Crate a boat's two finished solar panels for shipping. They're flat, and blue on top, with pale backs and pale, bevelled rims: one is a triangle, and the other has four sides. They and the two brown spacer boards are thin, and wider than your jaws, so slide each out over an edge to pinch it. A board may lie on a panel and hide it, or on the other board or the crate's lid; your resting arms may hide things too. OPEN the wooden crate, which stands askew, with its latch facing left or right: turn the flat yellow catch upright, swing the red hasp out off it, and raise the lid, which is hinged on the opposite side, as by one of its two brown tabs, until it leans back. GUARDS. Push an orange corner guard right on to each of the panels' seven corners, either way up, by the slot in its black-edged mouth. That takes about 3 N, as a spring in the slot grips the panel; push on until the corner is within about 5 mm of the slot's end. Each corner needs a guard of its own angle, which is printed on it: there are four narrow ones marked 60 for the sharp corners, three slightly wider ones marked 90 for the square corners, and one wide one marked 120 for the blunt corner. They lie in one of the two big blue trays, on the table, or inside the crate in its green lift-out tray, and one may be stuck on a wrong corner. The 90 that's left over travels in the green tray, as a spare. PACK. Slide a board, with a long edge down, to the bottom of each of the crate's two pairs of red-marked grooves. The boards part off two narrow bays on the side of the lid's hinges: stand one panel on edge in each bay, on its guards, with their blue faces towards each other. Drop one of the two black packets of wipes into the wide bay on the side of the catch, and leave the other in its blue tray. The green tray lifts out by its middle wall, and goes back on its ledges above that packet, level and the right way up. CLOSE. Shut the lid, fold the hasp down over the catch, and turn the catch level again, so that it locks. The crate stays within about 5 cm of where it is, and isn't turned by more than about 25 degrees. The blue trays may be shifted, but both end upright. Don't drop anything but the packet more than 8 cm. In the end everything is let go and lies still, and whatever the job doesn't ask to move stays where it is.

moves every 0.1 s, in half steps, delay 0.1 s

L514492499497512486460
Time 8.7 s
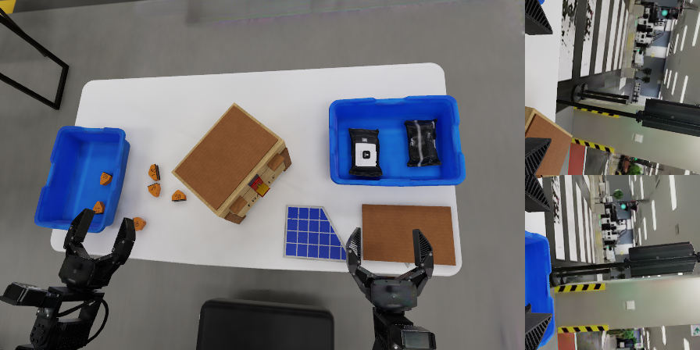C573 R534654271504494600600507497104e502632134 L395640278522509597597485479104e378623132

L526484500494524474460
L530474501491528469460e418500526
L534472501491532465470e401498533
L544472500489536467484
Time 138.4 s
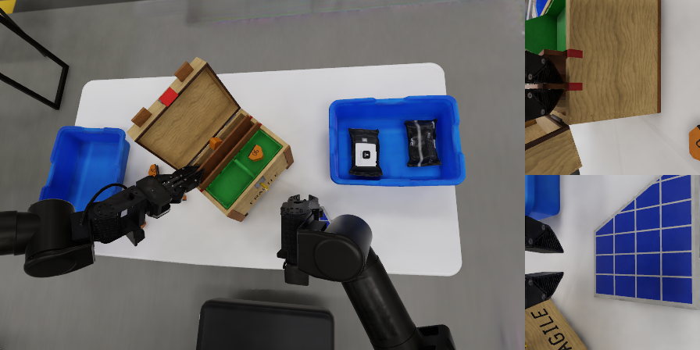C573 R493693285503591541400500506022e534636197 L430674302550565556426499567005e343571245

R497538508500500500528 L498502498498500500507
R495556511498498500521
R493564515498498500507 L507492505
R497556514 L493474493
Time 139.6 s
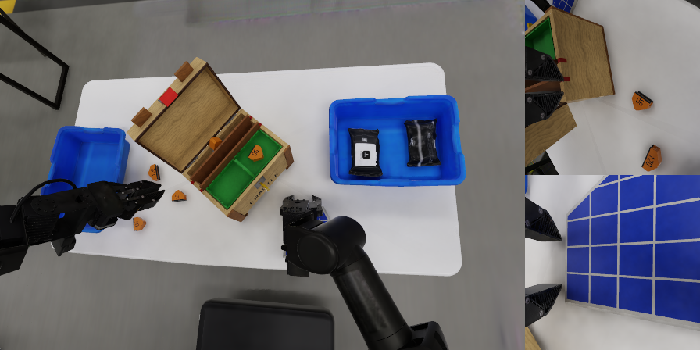C573 R491710287501591541400500503049e533637198 L407662287535588533441494581012e336547232

R486504441498480498500 L419516471480526540500
R486508435498480498500 L415536470478528542500
R486506439498480500500 L413550468478528544500
R492506453498486500500 L420564465480526540500
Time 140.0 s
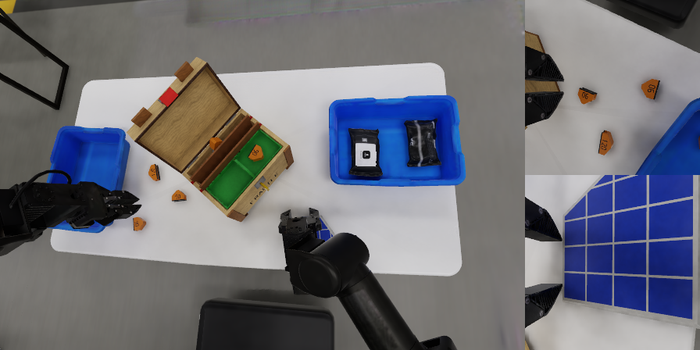C573 R489710277496591542400500491050e538636192 L390667279512598513460493591012e346539237

R495506470498490498500 L427570467479524536500
R496490482498496502500 L439566472483518530500
R497474490499500506500 L452558478486516525500
R497462494504504518500 L469538487492510517500
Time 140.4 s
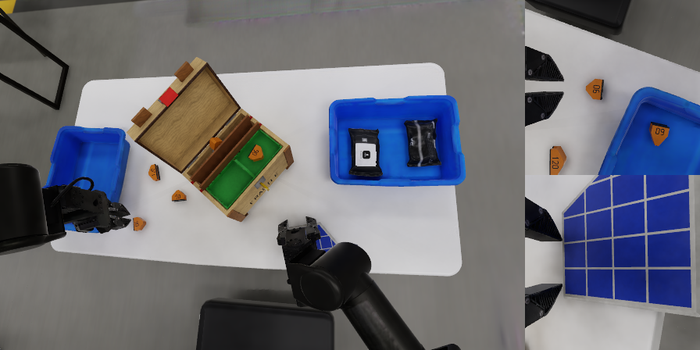C573 R487708272492591540401498485050e541634188 L376680273489599499475498597012e358543247

R493460495509508531500 L481522494495506509500
R497466484510512541500 L490510501
R498470478510514547500 L496504502
R509476469512516547500
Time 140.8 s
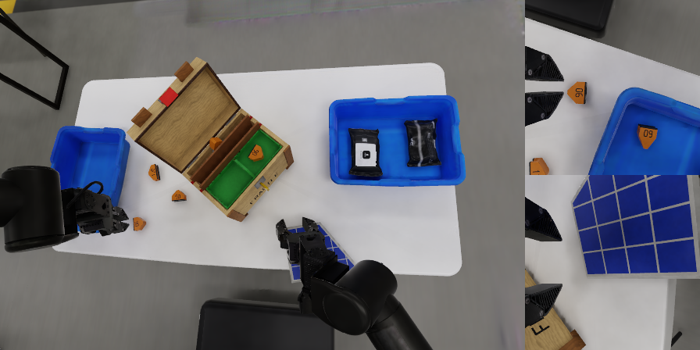C573 R484700271471583547404472490050e548630178 L373684271483598496478500598012e362546251

R519480464514518545500 L500500504
R530486453514520543500 L500500504
R539488448514522541500
R553494439514526539500
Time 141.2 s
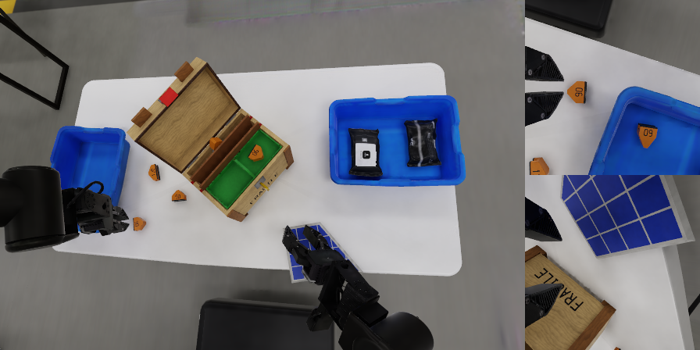C573 R487693265452562562419441496050e552621157 L373684271483598496479500598012e362546251

R562496436515530537500
R573508425515532535500
R581512422515534533500
R587522418515538531500
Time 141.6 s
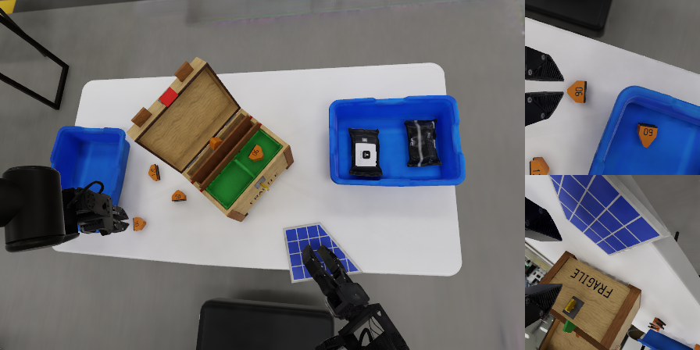C573 R498690254452537579439421501050e546614138 L373684271483598496479500598012e362546251

R585524416515540529500
R572538413513540531500e434508458
R560546414513540531500
R511562425510534537500
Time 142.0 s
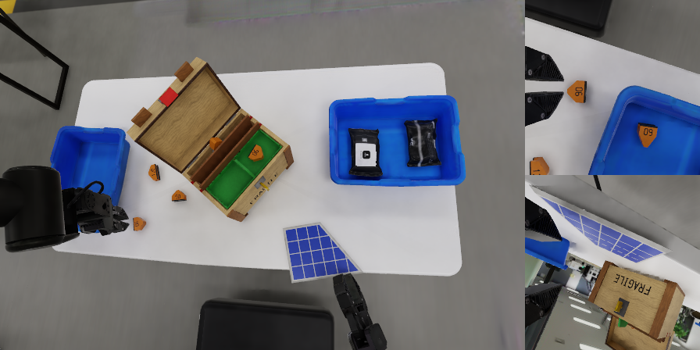C573 R514694238471516594461408503050e533615127 L373684271483598496479500598012e362546251

R474568442510530541500
R435562470508516539500
R413556488503506536500
R424538501502502526500
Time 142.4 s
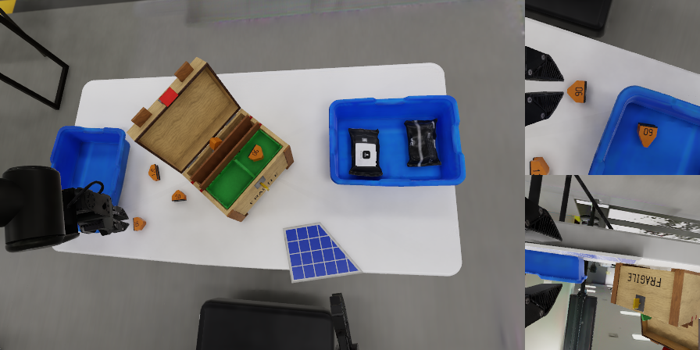C573 R508706227485503599489401502050e519624129 L373684271483598496479500598012e362546251

R438528502502500518500e491530533
R470514503503500510500e508516523
R484506501
hold
